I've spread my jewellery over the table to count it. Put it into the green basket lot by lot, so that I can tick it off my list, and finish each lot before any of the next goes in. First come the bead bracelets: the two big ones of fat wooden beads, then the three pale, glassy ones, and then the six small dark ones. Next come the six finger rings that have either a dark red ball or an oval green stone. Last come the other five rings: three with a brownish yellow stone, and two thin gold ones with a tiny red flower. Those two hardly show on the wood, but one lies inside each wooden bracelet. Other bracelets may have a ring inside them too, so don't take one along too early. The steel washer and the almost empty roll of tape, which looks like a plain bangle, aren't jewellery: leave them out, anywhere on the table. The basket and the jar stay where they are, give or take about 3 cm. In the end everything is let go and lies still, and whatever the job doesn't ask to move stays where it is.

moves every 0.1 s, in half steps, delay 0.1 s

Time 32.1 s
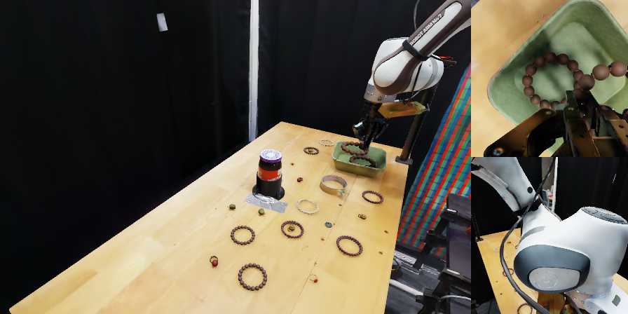C530 R615603439499600500404499472015e650459358

R498542518
R498536518
R496534518
R496534518
R496530518
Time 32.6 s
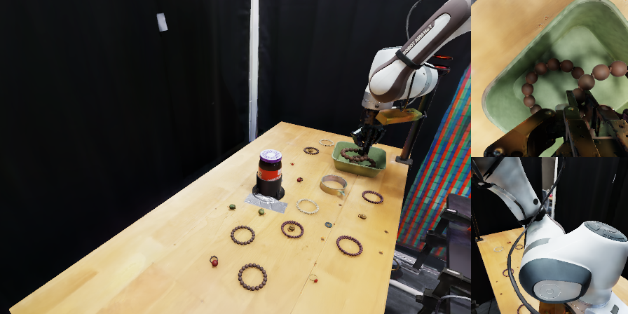C530 R616608439500600499404499472015e648462361

R496530518
R496530518
R496532518
R494528517
R494522517
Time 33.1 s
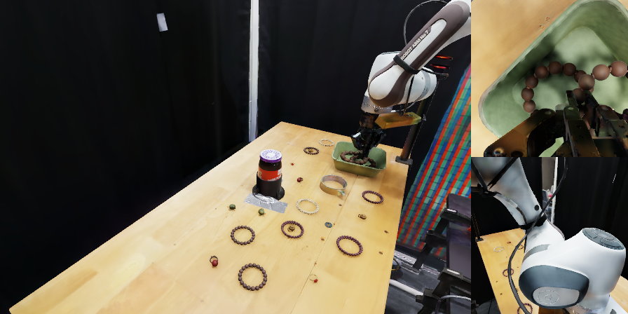C530 R616612438500600499404500472015e647463363

R494518517
R494514519
R494514519
R494514517
R495514515
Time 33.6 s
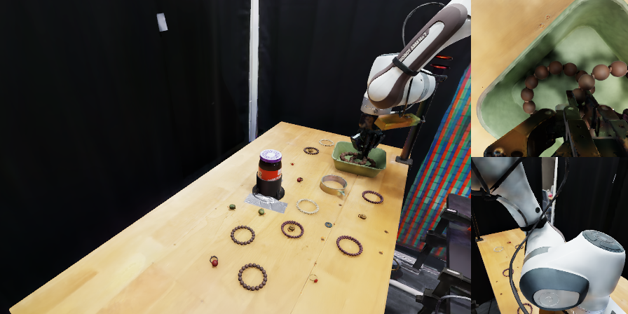C530 R616612439500600499404500471015e647464364

R496510511
R498506506
hold
hold
R501496498
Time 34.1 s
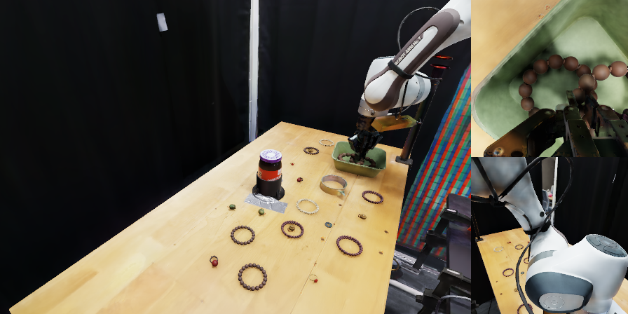C530 R615614441500600499404500471015e646466365

R503496499
R503496499
R503496499
R503496499
R501496498
R501496498
R501496498
R501494498502500501514
R501494496500500500509
R502480494500500500509
R505466491
